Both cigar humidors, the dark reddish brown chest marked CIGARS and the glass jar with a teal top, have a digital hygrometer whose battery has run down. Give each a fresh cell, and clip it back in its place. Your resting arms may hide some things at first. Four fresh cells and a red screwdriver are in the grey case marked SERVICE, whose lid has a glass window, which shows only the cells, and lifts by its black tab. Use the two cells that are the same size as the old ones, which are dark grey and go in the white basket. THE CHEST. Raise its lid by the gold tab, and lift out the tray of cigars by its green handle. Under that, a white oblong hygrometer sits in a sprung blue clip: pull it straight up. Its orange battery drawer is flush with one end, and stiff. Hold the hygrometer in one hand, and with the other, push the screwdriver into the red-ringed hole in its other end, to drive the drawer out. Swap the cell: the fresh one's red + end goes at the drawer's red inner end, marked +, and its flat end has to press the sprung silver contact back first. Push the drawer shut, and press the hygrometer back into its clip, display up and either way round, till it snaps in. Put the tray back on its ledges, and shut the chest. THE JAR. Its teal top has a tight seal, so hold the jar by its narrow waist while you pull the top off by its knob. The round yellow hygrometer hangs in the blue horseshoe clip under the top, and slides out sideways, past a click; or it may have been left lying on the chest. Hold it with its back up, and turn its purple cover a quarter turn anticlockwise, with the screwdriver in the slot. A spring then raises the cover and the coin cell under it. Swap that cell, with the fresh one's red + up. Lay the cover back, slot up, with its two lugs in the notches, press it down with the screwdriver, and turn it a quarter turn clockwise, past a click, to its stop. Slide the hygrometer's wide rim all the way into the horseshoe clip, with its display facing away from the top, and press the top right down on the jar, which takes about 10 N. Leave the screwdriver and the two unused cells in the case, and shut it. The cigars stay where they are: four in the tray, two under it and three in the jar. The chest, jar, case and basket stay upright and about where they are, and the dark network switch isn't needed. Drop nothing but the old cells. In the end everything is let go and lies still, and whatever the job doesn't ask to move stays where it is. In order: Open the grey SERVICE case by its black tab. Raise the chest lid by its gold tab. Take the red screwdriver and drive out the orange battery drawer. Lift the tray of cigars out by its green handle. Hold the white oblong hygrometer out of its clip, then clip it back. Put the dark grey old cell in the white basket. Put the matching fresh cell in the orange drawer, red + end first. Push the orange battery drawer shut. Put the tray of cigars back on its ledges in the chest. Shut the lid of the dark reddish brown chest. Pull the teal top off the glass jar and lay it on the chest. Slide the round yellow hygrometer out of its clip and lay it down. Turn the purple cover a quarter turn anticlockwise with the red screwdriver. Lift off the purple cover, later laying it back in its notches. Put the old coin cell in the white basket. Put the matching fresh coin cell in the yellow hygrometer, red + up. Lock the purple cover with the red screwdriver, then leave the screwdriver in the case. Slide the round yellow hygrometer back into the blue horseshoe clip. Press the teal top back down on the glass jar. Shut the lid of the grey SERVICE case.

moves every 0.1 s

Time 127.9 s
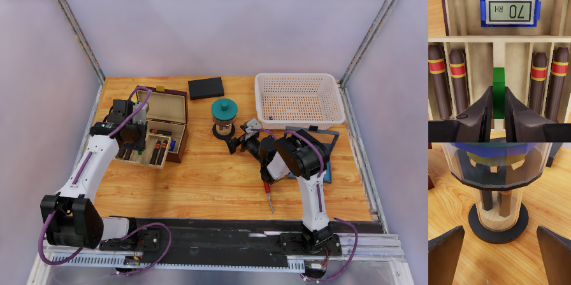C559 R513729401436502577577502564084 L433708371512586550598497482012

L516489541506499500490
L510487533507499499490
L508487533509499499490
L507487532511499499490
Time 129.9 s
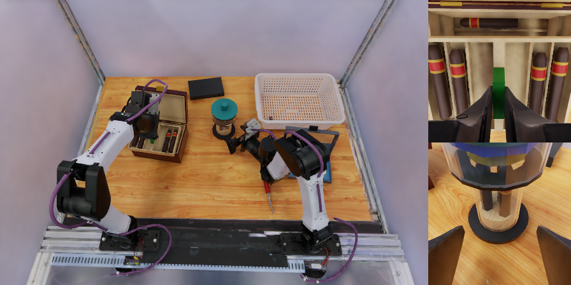C559 R513729401436502577577502564084 L440715387511583554599498483012

L501489509504501499490
L501493505
L500498501
hold
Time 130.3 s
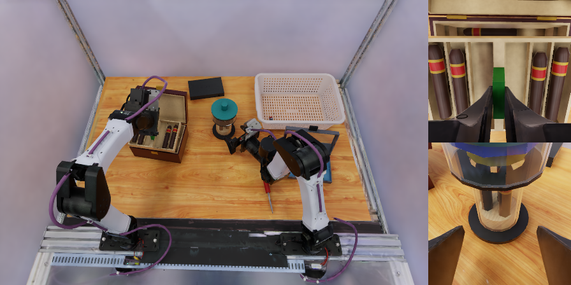C559 R513729401436502577577502564084 L441712390512581557599498483012

L501501498
L501501498
L501501498
L500501498
L500501498
hold
L501501498
L501501498
L501501498
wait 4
L500501504
L501500509
L502501514
L503500518
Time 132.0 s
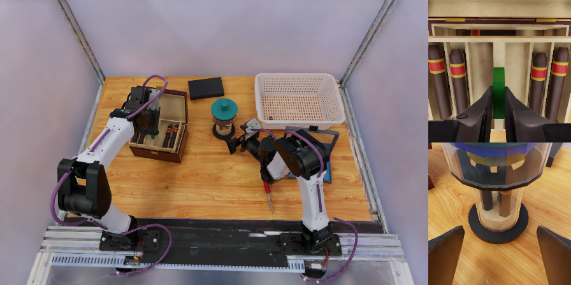C559 R513729401436502577577502564084 L441712390512582556598498483012

L503505514
L502508510
L501512506
L501515506
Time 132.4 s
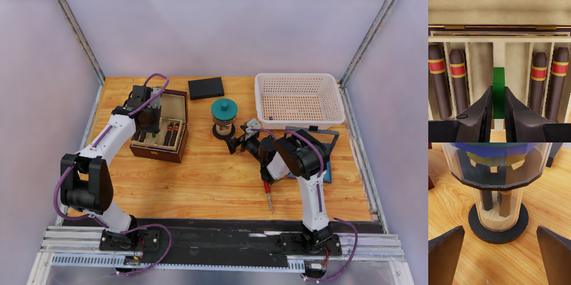C559 R513729401436502577577502564084 L441713393512582556598498483012

L501516503
L500517499
L499515495
L498511494
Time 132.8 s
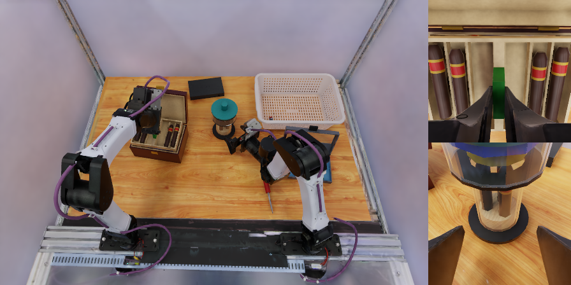C559 R513729401436502577577502564084 L441716393512582556598498483012

L498509493499501500490
L498506492
L499506492497500500490
L499508492495500500490
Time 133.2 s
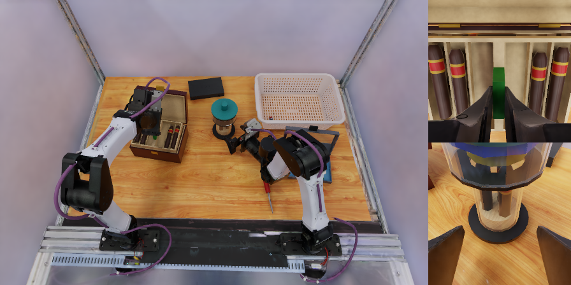C559 R513729401436502577577502564084 L441717393512582556598497482012

L499511493492500501490
L499513493490500501490
L499516494488500502490
L499517494487500502490
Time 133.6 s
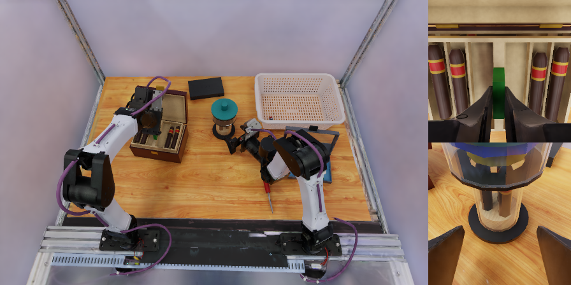C559 R513729401436502577577502564084 L442718393512585552598497482012

L498519494489500502490
L498518494491500502490
L498516495493500501490
L499515495494500501490
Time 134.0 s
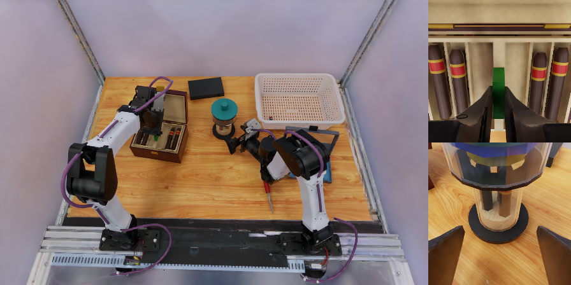C559 R513729401436502577577502564084 L442722393511587548598497482012

L499516496495500501490
L499516497496500501490
L499515498496500501490
L499514497496500501490
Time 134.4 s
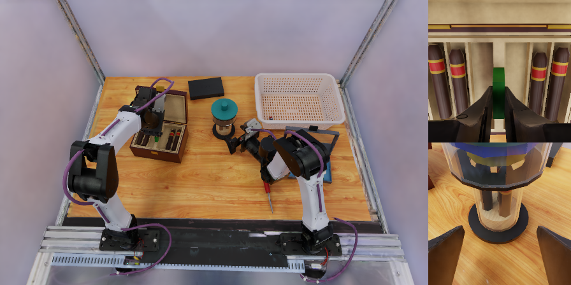C559 R513729401436502577577502564084 L442724393511588546598497482012

L499512497497500501490
L499509497
L499508497
L499508497
L499508497
L499508497
L498507497
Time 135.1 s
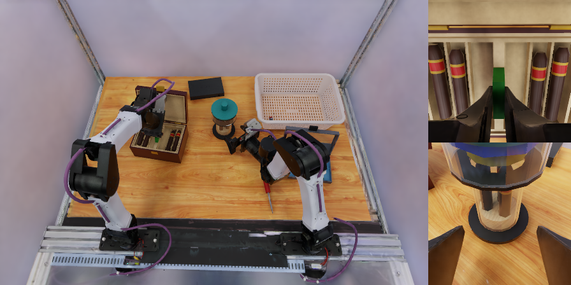C559 R513729401436502577577502564084 L442725393511588545598497482012

L498506497
L499506497
L499506497
L499506497
L499505497
L499505497
